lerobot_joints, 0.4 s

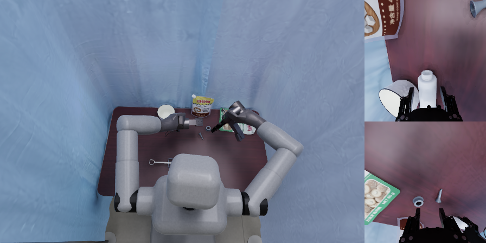R joints 92 43 -109 -78 -96 -62 -22, 481 -176 104, 5 31 -95, -63 75 21, 40. L joints -98 6 131 -78 -73 51 -3, 536 65 49, 42 9 -90, -90 -8 -43, 58. Camera -124 41 1285, 48 -1 -88, 2 -100 2
{"right_j1.pos": 92.3, "right_j2.pos": 42.8, "right_j3.pos": -108.6, "right_j4.pos": -77.7, "right_j5.pos": -95.8, "right_j6.pos": -61.7, "right_j7.pos": -22.0, "right_grip.pos": 57, "left_j1.pos": -98.3, "left_j2.pos": 6.2, "left_j3.pos": 131.4, "left_j4.pos": -78.4, "left_j5.pos": -72.8, "left_j6.pos": 50.9, "left_j7.pos": -3.0, "left_grip.pos": 82}

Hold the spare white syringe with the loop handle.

{"right_j1.pos": 92.3, "right_j2.pos": 42.8, "right_j3.pos": -108.6, "right_j4.pos": -77.7, "right_j5.pos": -95.8, "right_j6.pos": -61.7, "right_j7.pos": -22.0, "right_grip.pos": 57, "left_j1.pos": -93.9, "left_j2.pos": 5.7, "left_j3.pos": 131.0, "left_j4.pos": -73.8, "left_j5.pos": -69.8, "left_j6.pos": 49.8, "left_j7.pos": -4.0, "left_grip.pos": 25}
